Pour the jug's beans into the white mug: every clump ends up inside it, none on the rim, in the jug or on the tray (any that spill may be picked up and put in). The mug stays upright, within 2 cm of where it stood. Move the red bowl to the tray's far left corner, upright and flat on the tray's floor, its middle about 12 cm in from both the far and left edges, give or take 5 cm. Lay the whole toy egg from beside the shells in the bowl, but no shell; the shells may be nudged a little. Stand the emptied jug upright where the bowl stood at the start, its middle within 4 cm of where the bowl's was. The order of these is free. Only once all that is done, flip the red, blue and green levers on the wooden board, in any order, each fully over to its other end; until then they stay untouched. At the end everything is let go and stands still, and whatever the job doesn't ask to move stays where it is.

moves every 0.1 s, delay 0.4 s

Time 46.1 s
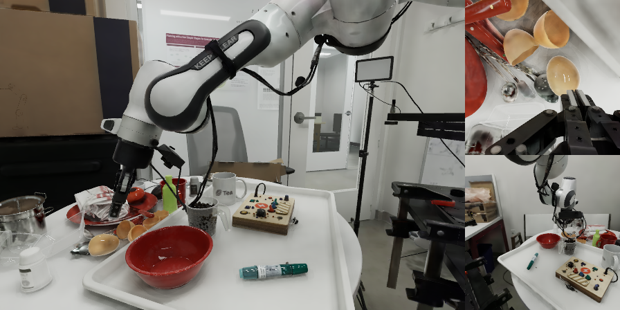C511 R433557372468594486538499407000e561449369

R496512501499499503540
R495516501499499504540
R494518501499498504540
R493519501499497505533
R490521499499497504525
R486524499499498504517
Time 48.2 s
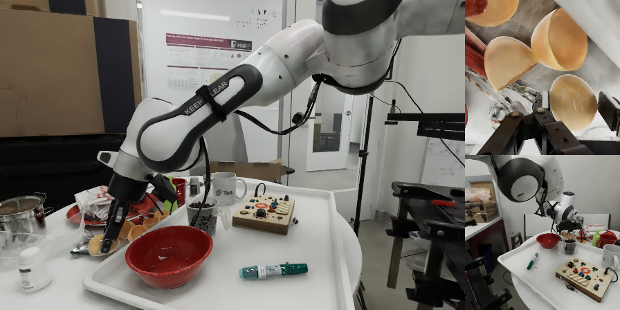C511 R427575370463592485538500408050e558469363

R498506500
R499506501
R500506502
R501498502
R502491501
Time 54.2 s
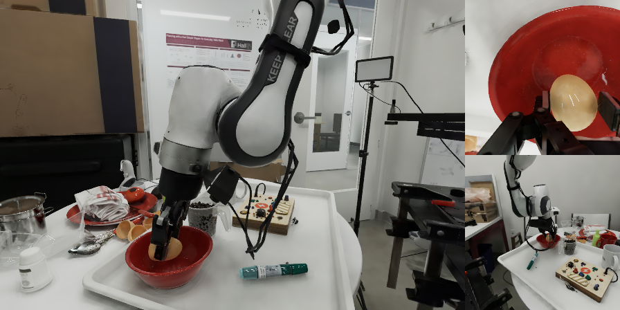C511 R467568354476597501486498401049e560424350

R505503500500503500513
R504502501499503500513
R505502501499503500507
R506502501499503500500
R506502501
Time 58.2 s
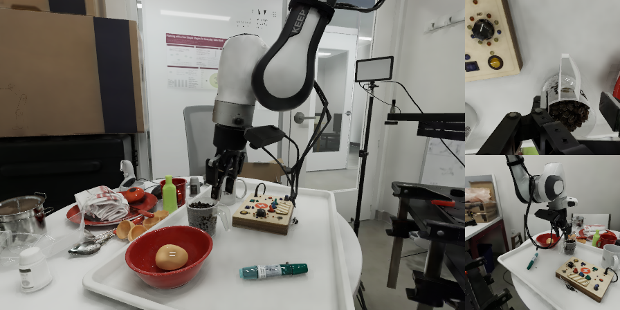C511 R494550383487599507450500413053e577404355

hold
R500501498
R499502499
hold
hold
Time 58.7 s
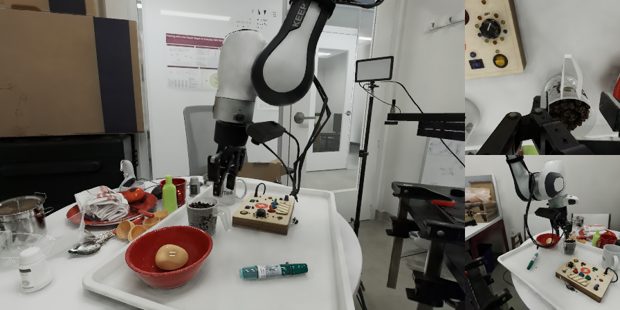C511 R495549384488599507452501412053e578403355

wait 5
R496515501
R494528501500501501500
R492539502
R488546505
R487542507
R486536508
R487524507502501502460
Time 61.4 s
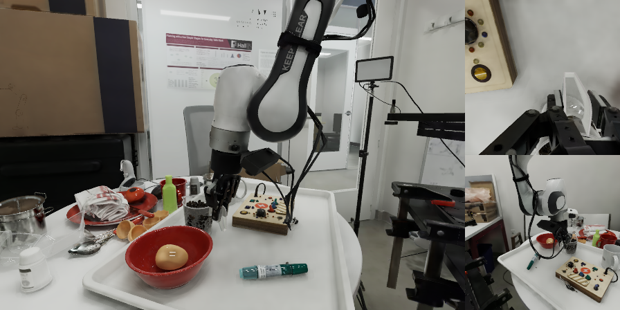C511 R492564384487599507451500413027e569414357

R508472496
R512481494498500498490
R513486493497500498490
R513486493497500498490
R510486495
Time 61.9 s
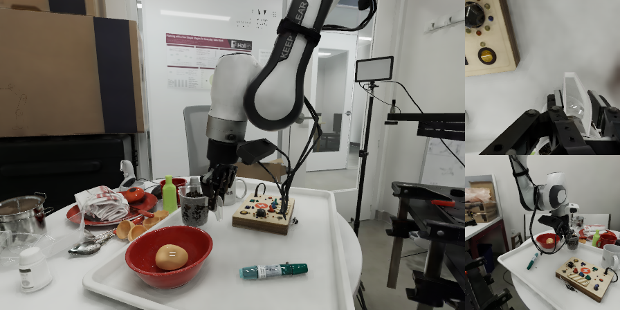C511 R490558386486599509451501413027e571411356

R506487497
R503491498
R501496498
hold
R498503500
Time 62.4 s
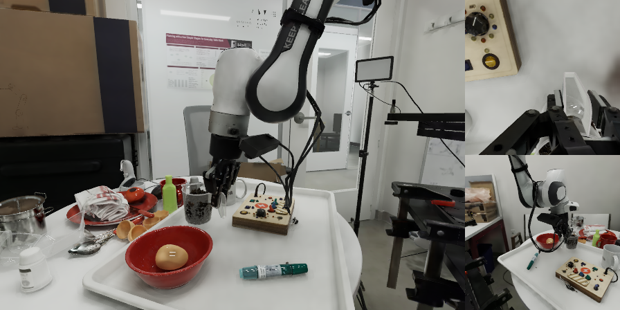C511 R492555385488599507451500413027e573408357

R498504501
R497503501
R497503501
R497503501
R497503501
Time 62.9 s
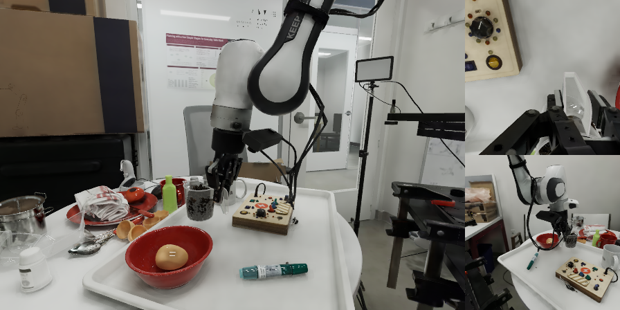C511 R493553384488599506451500413027e575406356

R497503501
R497503501
R497503501
R496502502
R496501502
R497501502
R498500501
hold
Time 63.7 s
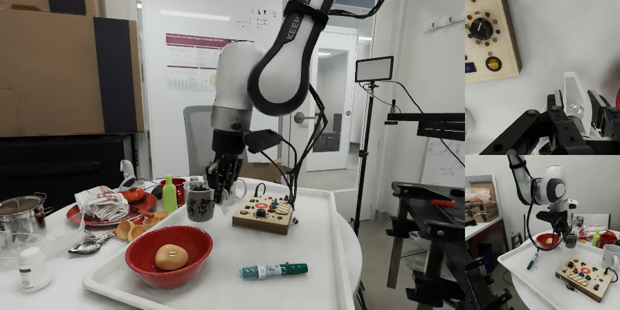C511 R494553384488599506451500413027e575406356

hold
hold
hold
R505484508501494495490
R510468515502489490490
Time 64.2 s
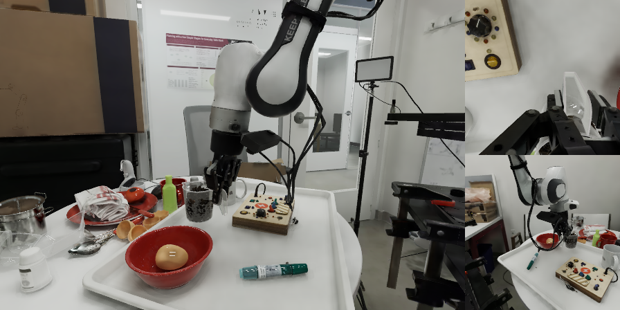C511 R493554384488599506451499413027e575406357

R517455529503485485490
R523445539504483482490
R526449543503483483490
R527458544503484484490
R527468542503485485490
R526475542503486486490
R524479544504486486490
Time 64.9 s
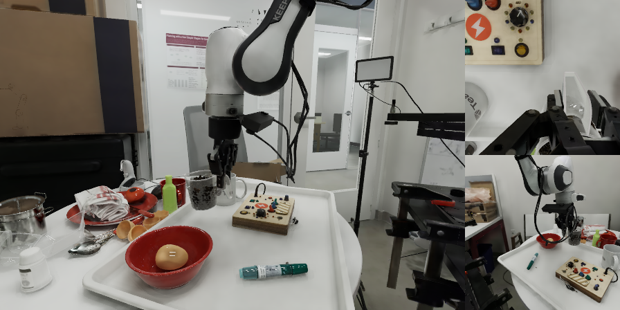C511 R496544392500600508465507407027e578403357

R524479546504486486490
R518485535504490489490
R517488538504490489490
R517490542504489488490
R518491547504488486490
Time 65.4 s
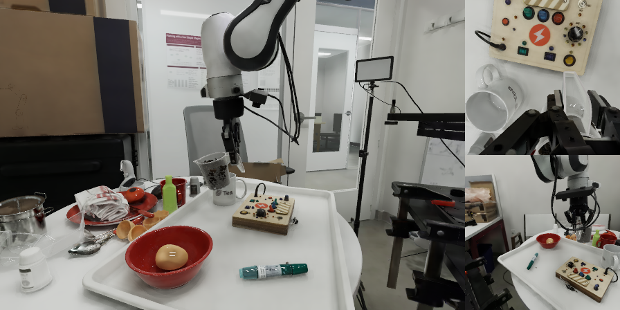C511 R503534407515598511484513402027e582401359

R518492553505487485490
R518493556505486484490
R516494552505487485490
R514496552505486484490
R513496554505485483490
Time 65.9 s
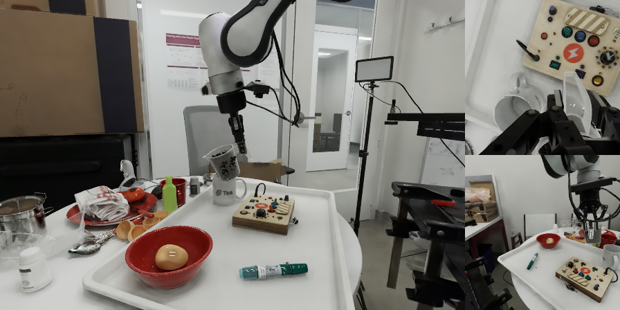C511 R509529420525595516500516401027e582402361

R510497546505487486490
R508498547505486485490
R507498549506484483490
R505499549506482480490
R502500548507481479490
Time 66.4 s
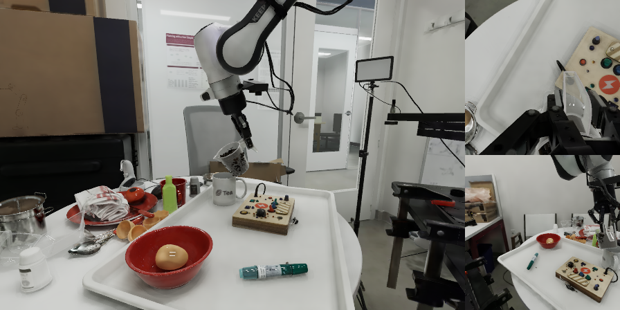C511 R514528436537590524521517404027e579408365

R497502543507481479490
R493502539507481479490
R489501533508481478490
R487500530508481478490
R484498526508481479490
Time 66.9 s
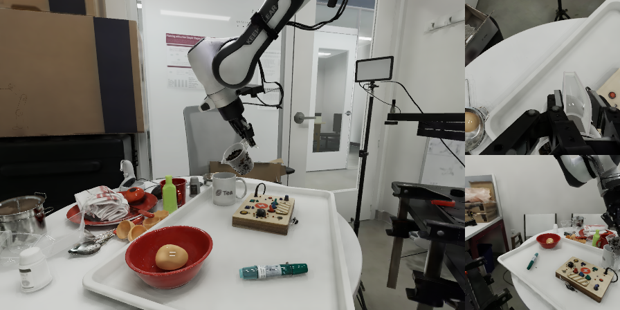C511 R516529450547581536545514412027e574417368

R482496523508480479490
R483491516513485479490
R484486509518489479490
R483485503522490480490
R481485501524489482490
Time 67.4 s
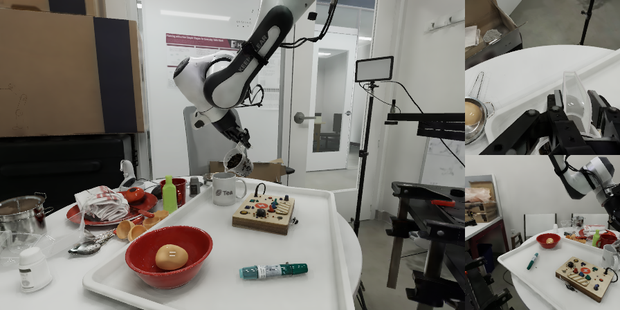C511 R512532457552568551566505425027e567427368

R481486501525487484490
R482488502525485487490
R484489504522484491490
R487490504520483493490
R493490504517486495490
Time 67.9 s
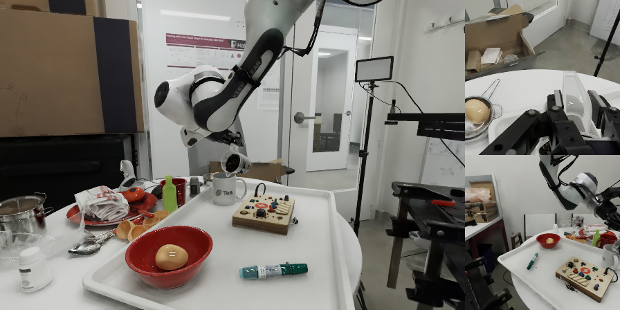C511 R505530456555543571580497440027e558438360

R496490503514488496490
R499491503512492498490
R499491502511495499490
R500492502511496499490
R500491501511497498490
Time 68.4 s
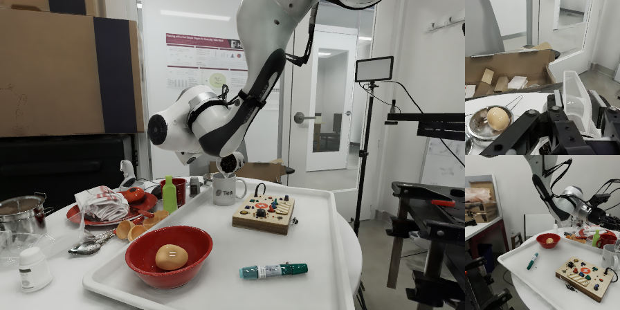C511 R498529455545520587589497455027e554443353

R501491500512498498490
R500490500512498498490
R499490500513498498490
R497490500513498498490
R496490500513499498490
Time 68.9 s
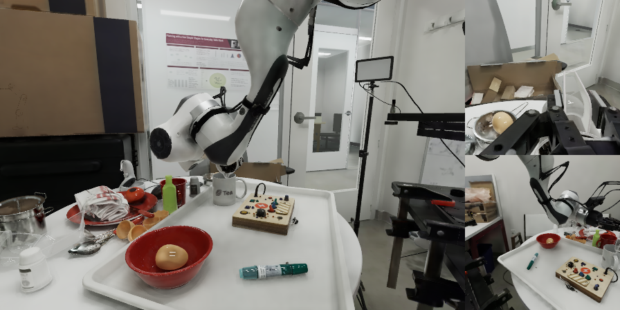C511 R497529453541512590591497459027e553445350

R495490500514499498490
R494490500515498498490
R494490499516498497490
R493491498516498497490
R493492497516498497490
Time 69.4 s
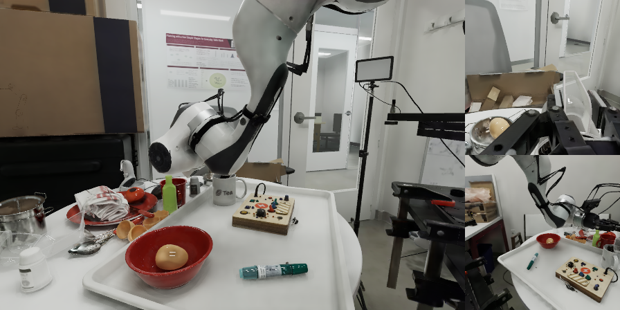C511 R498528451541504591591496459027e551448347

R493493499514498498490
R494493502511498499490
R495493505509498500490
R497492506507498501490
R497491506506498501490
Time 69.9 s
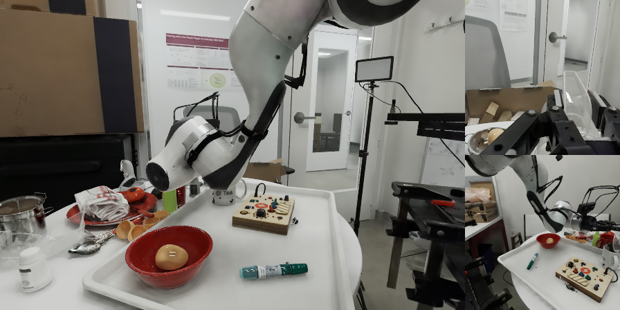C511 R497528448541491591591496458027e550455345

R498491506506498501490
R499494505505498501490
R500498503503499501490
R501501502
hold
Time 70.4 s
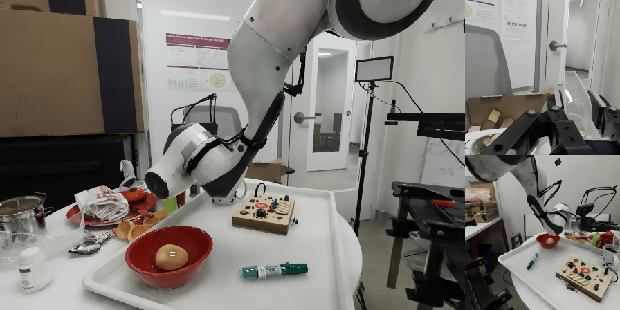C511 R495527448540486590591497459027e550459344

hold
hold
hold
hold
hold
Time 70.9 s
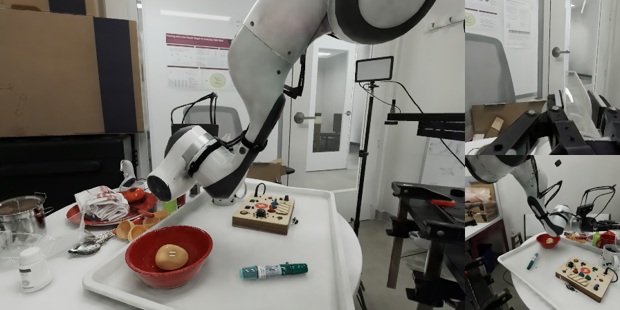C511 R495526449539482590592500460027e550460344

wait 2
R501495496494502505490
R502489492490504510490
R506485485484506515490
R511483478480508519490
R517487469477508521490
R523491462476508521490
R528498455476508521490
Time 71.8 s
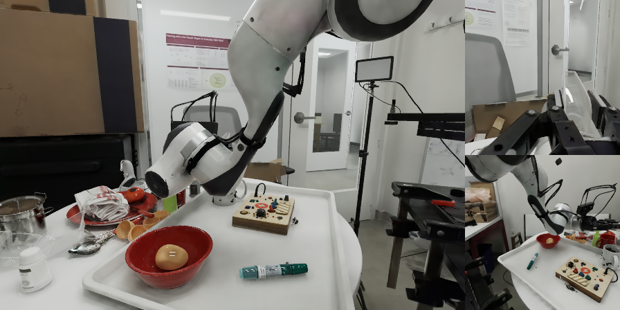C511 R495524448541486590591502459027e550458345

R532502450476507521490
R535506446477507520490
R537508444478507520490
R533507455482505515490
R534508455483505515490
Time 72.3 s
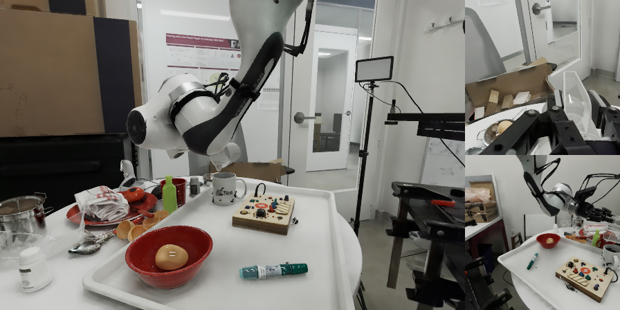C511 R496520441549513586585513450027e552440345

R534510453482506516490
R531510458484505514490
R532510455484506515490
R533511452483506516490
R531510456485506514490
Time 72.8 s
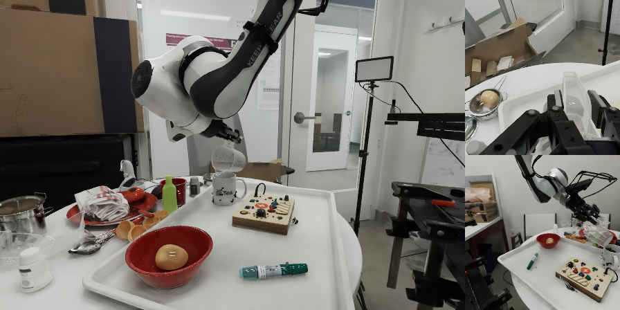C511 R503522425549543576577519440027e561419345

R532511455484506515490
R533512452483507516490
R530510458485506514490
R532511457485506515490
R532513454483507517490
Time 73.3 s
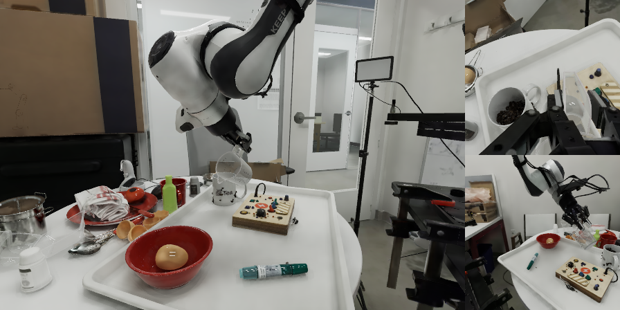C511 R509527413544562564570520432027e569408346

R529510460486506514490
R530511460485507515490
R530513458483508517490
R531517456481509519490
R532517458480509520490
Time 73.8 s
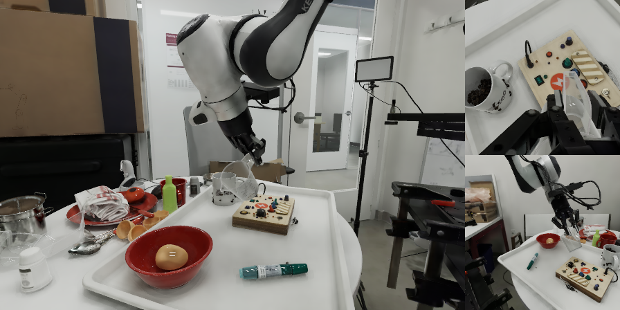C511 R516534401536579550563519425027e577400347

R531517462480510520490
R528516465480510521490
R525514471480509520490
R522513476480508520490
R519512482480508520490
